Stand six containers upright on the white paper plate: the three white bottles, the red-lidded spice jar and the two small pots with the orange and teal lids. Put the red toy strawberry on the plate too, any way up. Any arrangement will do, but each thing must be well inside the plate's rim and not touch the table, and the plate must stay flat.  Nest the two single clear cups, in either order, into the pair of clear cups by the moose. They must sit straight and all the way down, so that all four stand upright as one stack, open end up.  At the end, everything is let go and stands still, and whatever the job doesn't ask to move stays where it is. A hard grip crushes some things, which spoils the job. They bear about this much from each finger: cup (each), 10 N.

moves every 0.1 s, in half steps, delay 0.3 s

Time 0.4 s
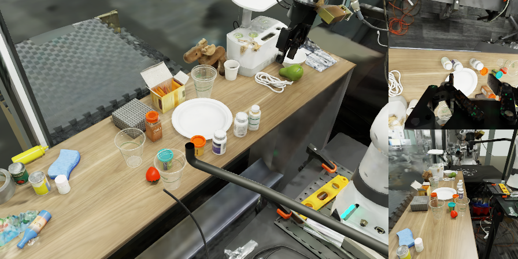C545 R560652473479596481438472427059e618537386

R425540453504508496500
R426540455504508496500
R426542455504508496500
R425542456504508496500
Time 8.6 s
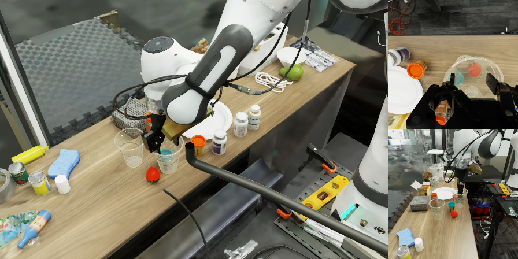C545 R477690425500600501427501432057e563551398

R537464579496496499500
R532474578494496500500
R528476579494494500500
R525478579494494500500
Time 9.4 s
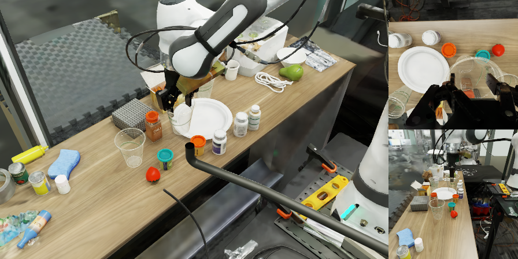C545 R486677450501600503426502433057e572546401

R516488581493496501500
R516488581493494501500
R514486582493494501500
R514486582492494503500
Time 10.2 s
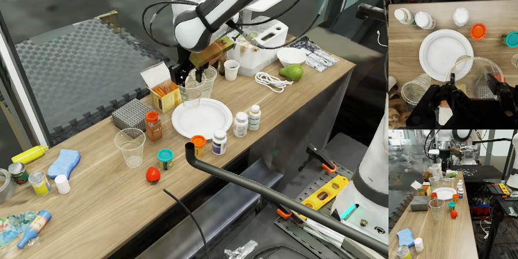C545 R493676477501600503426503433057e571550409

R510488583492496503500
R510488583492494503500
R508486585493494504500
R507486586493494504500
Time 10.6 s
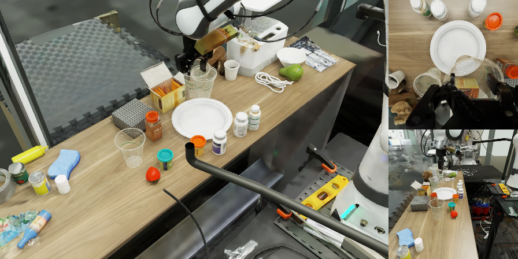C545 R497675491502600503426503433057e570553414

R508486588493494504500
R507486586493494504500
R501488561493494504500
R499490555492494506500
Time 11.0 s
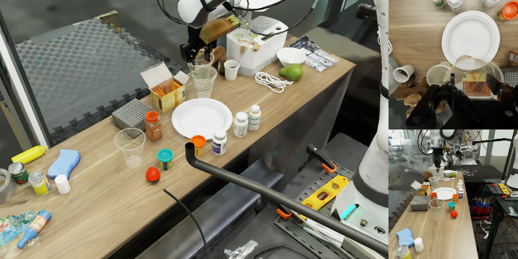C545 R500675504502600503426504433057e568556420

R497490548492494506500
R497490548492494506500
R497488537493496507500
R494492531493496507500
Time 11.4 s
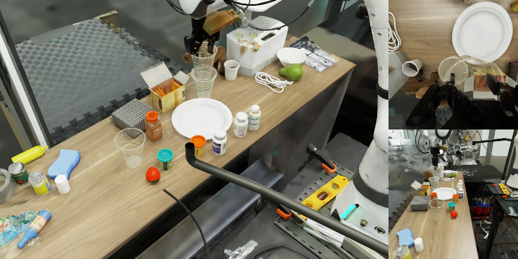C545 R503675515503600503426504433057e567561425

R494494525493494507500
R493496521494494506500
R494494520494494506500
R496494518493494507500
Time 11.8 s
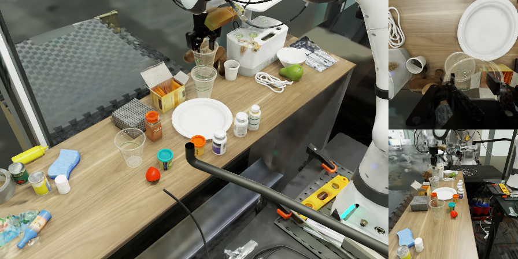C545 R504675521503600503426504433057e566564428

R497492517493494507500
R497492517493496507500
R494492514493496507500
R492490508493496507500
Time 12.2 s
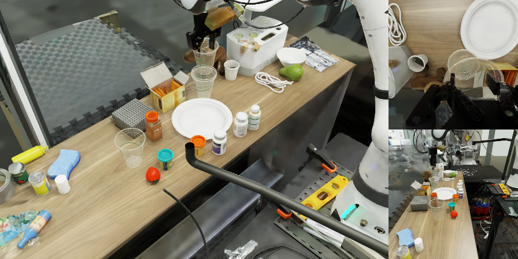C545 R504677524503600503426504433057e566566430

R492488503493494507500
R492486500493494507500
R493484499493494507500
R493484499493494507500
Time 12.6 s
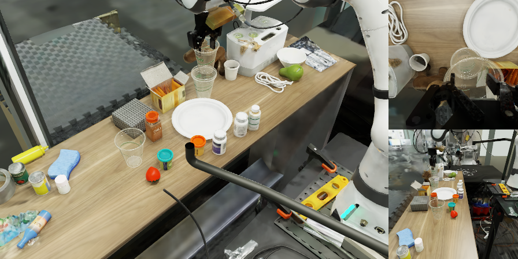C545 R505678526503600503426504433057e566567431

R493484499493494507500
R493486499494496506500
R496490499
R496496496
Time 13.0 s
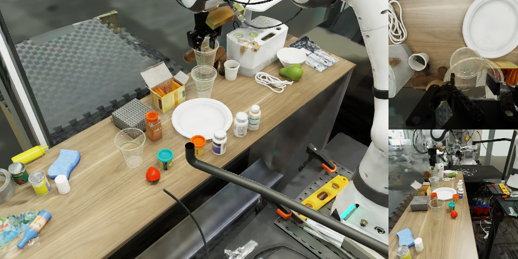C545 R505677526502600502427503432057e565568432

R497500494
R499500496
hold
hold
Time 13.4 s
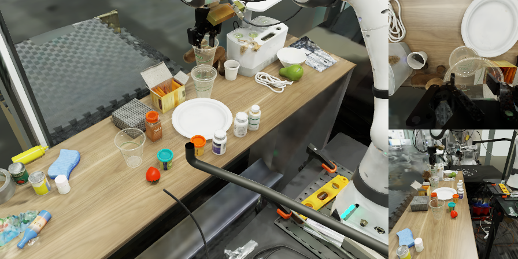C545 R504676527500600500428500431057e566568432

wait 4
R494522506
R487542513
R486570514
R486592517
R486604520
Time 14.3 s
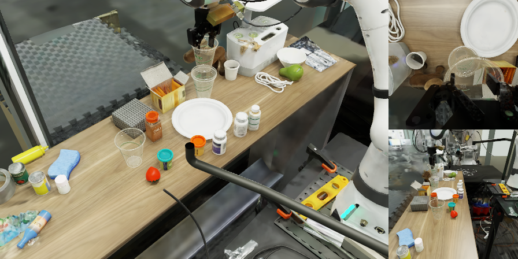C545 R504676526500600499428500431057e566568433

R486602520
R486576520
R486562520
R486548520
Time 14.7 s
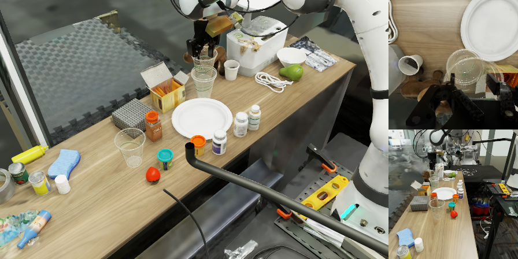C545 R504688526501600498428499431057e563573435

R487542518
R487534518
R487532516
R489528514
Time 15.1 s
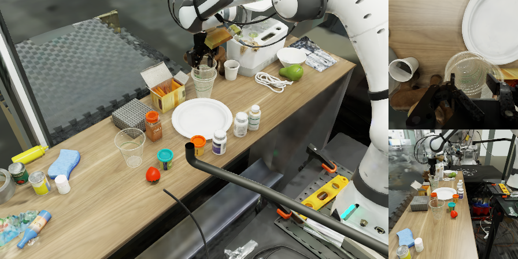C545 R503698526501600498427500431057e561579438

R490528513
R490522513
R493520513
R494520511
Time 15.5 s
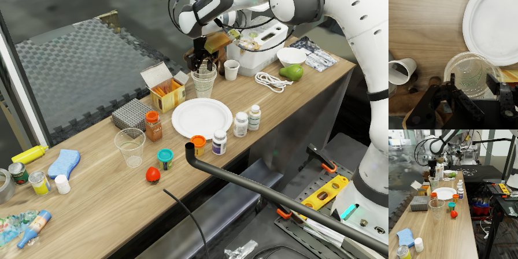C545 R503702526501600498427500431057e561581439

R494516508
R496512507
R497508506
R497506506
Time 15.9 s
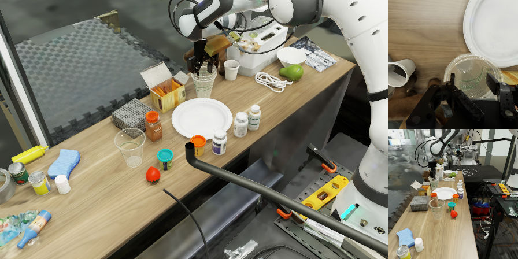C545 R503704526501600498427500431057e560582439

R497506506503498503492
R497506506503498503492
R496506504503498503493
R497506503
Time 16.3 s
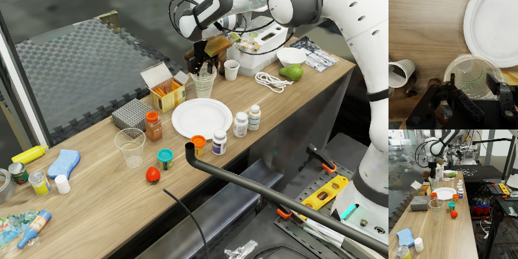C545 R503704526501600498427500431056e560582439

R499506501
R500500500
R500500500
hold
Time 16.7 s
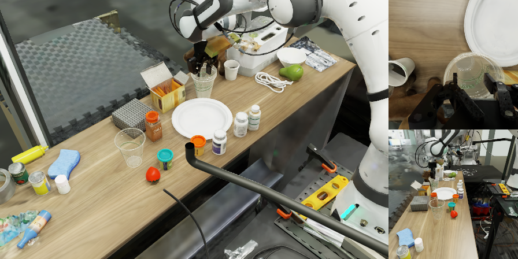C545 R503705527500600499428499431048e560582439

hold
R500476500
R500456500
R499414496
R497378492
R490368467
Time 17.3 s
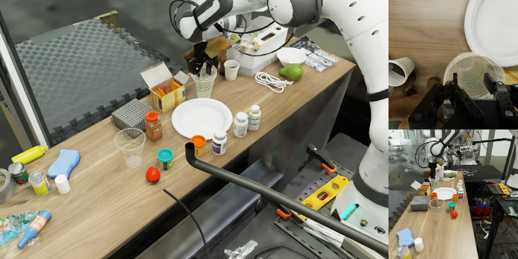C545 R503705527500600499428500431048e560582439

R484372448
R476406425497500494509
R475440412497502492509
R473472405497504492508
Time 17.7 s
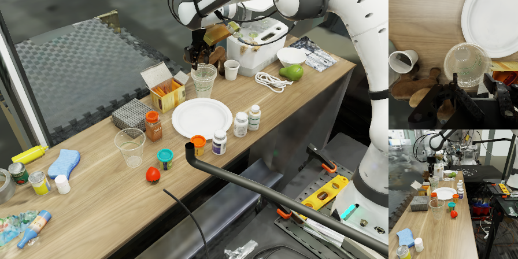C545 R499689527497600500429498430048e562576436

R475492407499506490500
R476500411500506492500
R476502417501506493500
R475502421503506494500
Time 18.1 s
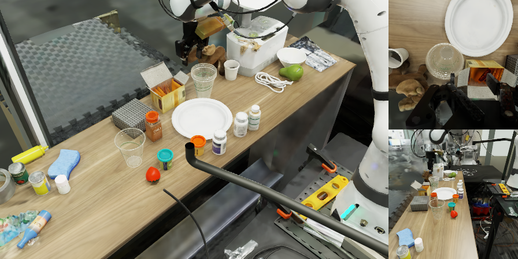C545 R492683517497600499430497429058e562570430

R472502421503506494500
R469500421503506494500
R466500421504506496500
R466500421506506494500
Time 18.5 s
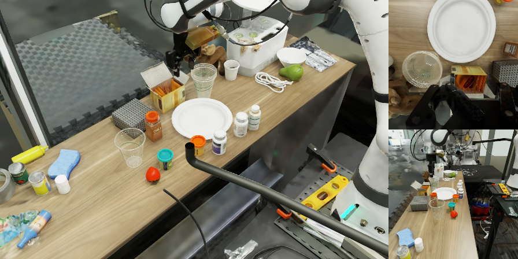C545 R486685505498600498430497429058e559568426

R468500422506506494500
R468502422506506494500
R468502425504506496500
R468502425504506496500
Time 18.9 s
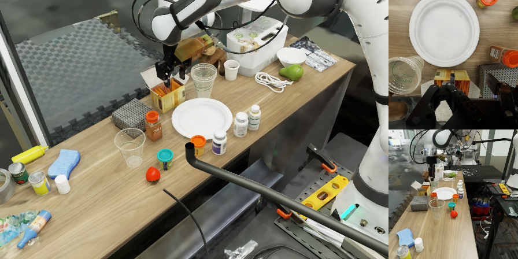C545 R478688493498600497430497429058e557567421

R469502426504506496500
R468502428506506494500
R465502428506506494500
R465504428506504494500
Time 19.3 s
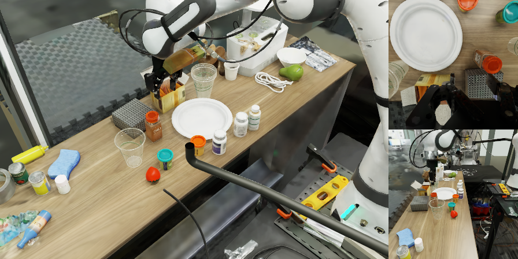C545 R471690481498600497429496429058e554567417

R462506428506504494500
R462510431506504494500
R459512434507506496500
R458516435507506496500
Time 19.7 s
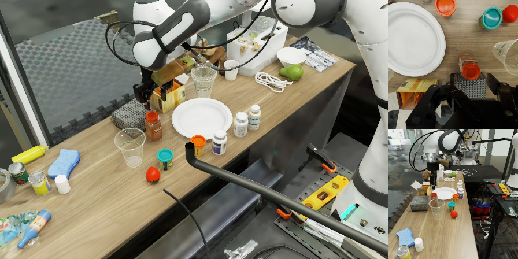C545 R464691469498600497429497429058e551567413

R456518436507506496500
R458516441507506496500
R459514450506504497500
R463510463506504497500
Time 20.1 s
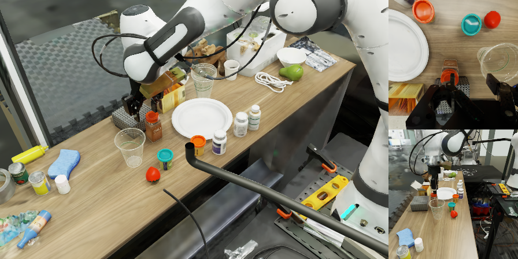C545 R457692457498600497429497429058e549567409

R473508482506504497500
R476506490507506496500
R479506493507506496500
R479504490507506496500
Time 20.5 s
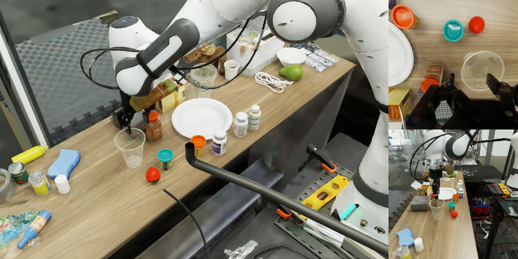C545 R452695447498600497430497429058e546569405

R480504489507504496500
R482504490507504496500
R483504492506504494500
R484504493506504494500
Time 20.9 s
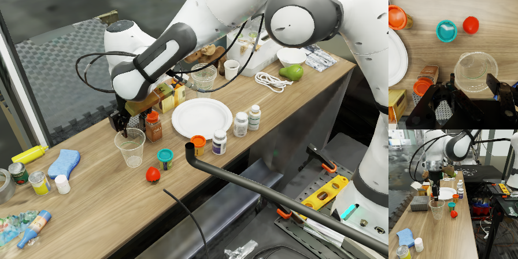C545 R450695444498600497429497430058e545570404

R486504494506506494500
R490502499506506494500
R494500503506504494500
R497500506506504494500
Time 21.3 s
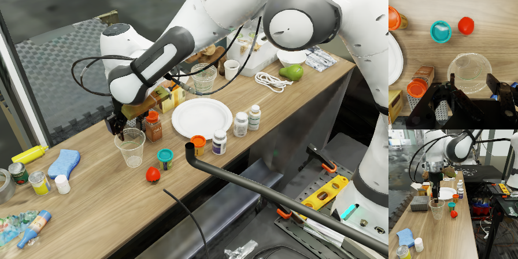C545 R448696442498600497429497429058e544571403

R497500508506504494500
R499500507506504494500
R499500507506504494500
R499500504504504496500
hold
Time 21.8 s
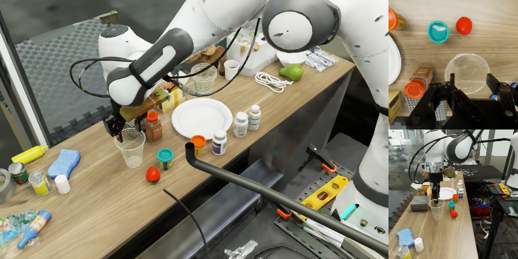C545 R447696441498600497429497430058e544571403

hold
hold
hold
hold
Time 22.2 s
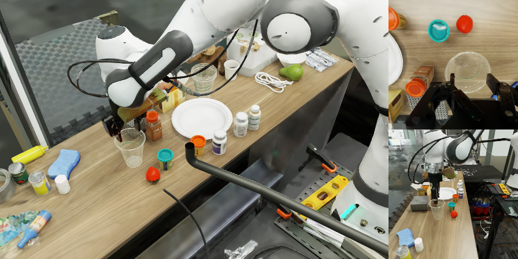C545 R447696441499600499428499431058e543572403

hold
hold
hold
hold
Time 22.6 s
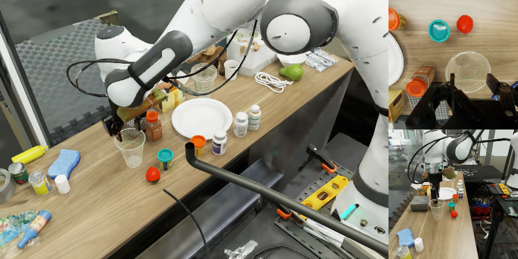C545 R447696442500600500428500431058e543572403

R499516501
R496534504
R496532504
R493538504
R490538504
R487536504
R487534504
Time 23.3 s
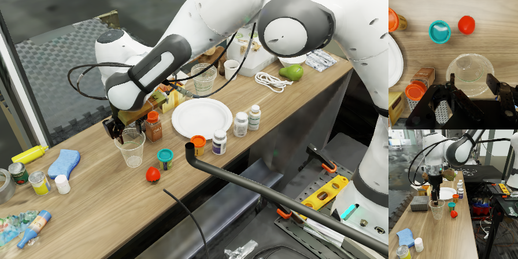C545 R447699442502600500428501431058e542574403

R487524504
R489520503
R489518503
R490520501
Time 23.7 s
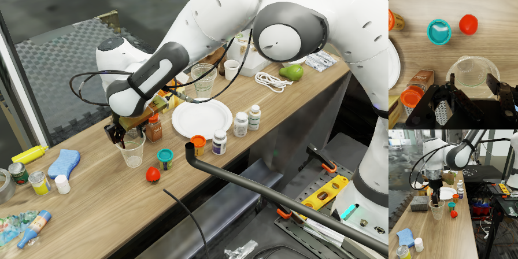C545 R448704442503600500428502431058e540576403

R490522501
R490520501
R490514501
R492514500
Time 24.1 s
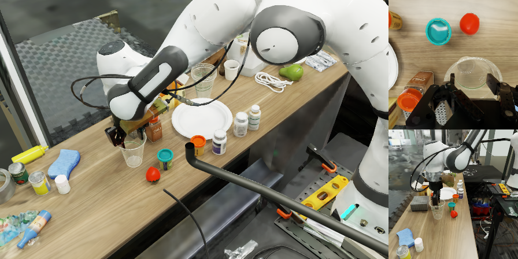C545 R448707442502600500428502431058e539578404

R493514499
R493512499
R493512499
R496512499
R497512497
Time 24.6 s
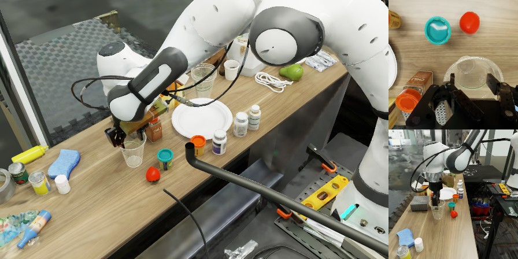C545 R447707442502600500428502431058e539578404

R500510497
R500510497
R501510496
R501510496
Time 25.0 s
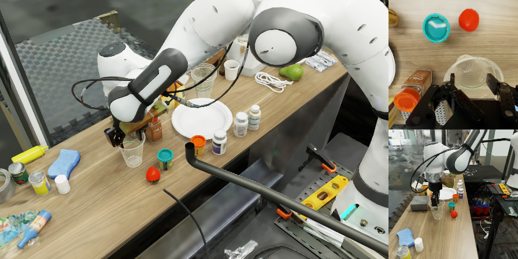C545 R446708442501600501428501431058e539578404

R501508496
R501508496
R501508496
R501508496
R503508497
R503508497
R503480497
R503454497
R506410500
R508370503
R520336514
R527360513
R540358520
R554378531497498494500
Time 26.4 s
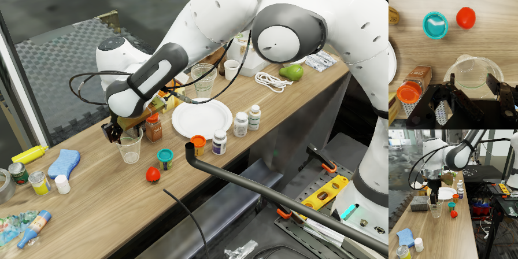C545 R444699443498600501427499431057e541575403

R565388542497496494500
R575408555497496494500
R579424562499496496500
R582446565499496496500
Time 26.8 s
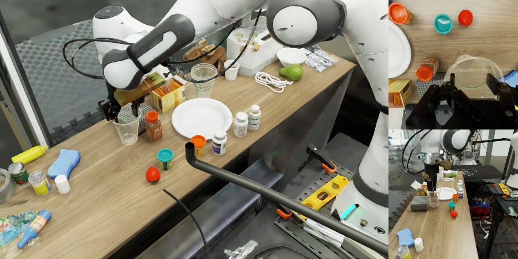C545 R446684448498600501426499432057e546568403

R583460564499494496500
R582466562496494496500
R579468562496494496500
R578466564497496497500
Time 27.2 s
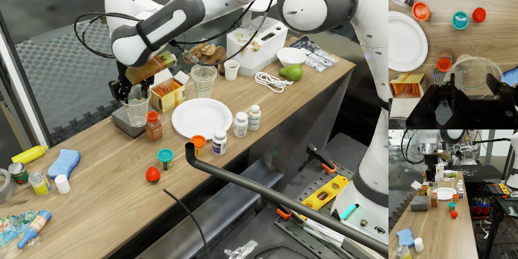C545 R453677459498600501426500433057e551563406

R576466562
R574466559
R572466558496496499500
R571466559494496500500
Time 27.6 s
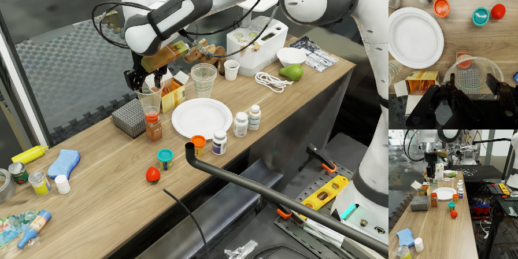C545 R462677471500600501426501432057e554562410

R571466559494496500500
R571466559494496500500
R571464559496496499500
R568464559496496499500
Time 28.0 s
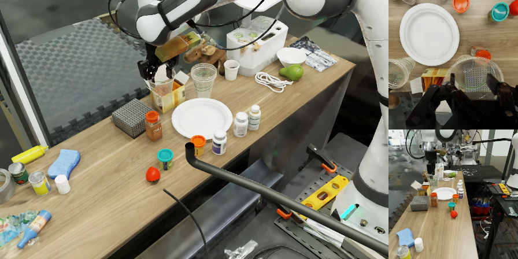C545 R470676483500600502426501432057e556562413

R566464558496496499500
R562464559494496500500
R561464561494496500500
R559464565494496500500
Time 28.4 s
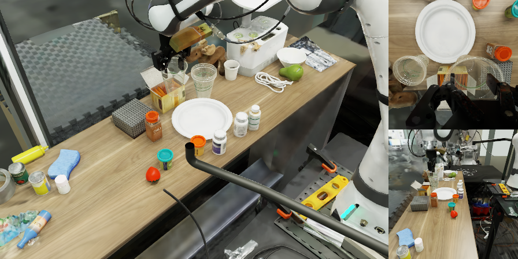C545 R479676494500600502426501433057e559562417

R558466566494496500500
R557470568496496499500
R554476571496496499500
R537480548496496499500
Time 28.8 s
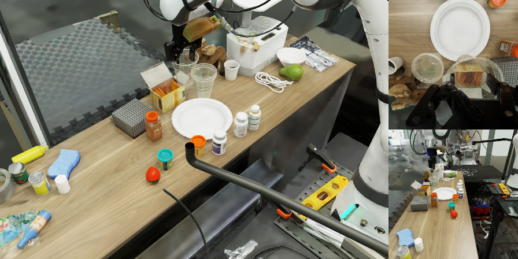C545 R488674505500600502426501433057e562562421

R533482544496496499500
R528482540496496499500
R527480538494496500500
R523480531494496500500
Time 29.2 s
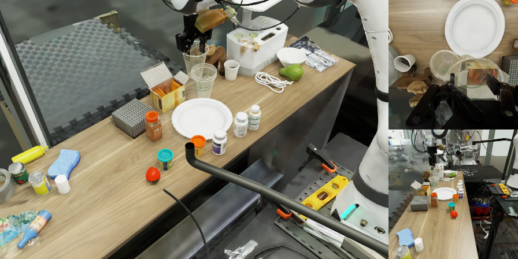C545 R496674515500600502426501433057e563563425

R521482527494496500500
R517484523497496500500
R514486520
R514486517
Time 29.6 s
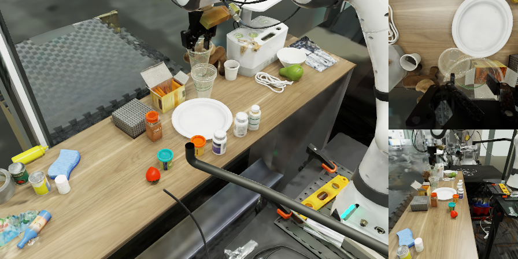C545 R500674520500600501426501433057e564565427

R513486516
R514486517
R513486518
R511484517
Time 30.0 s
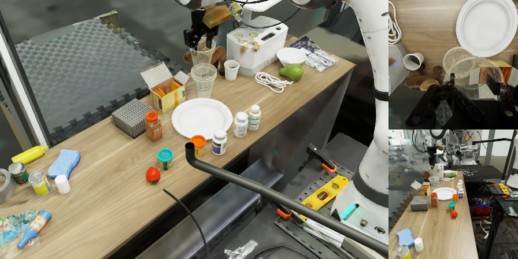C545 R502675523500600501426501433057e564566429

R508482511
R504480507
R503478503
R503478503
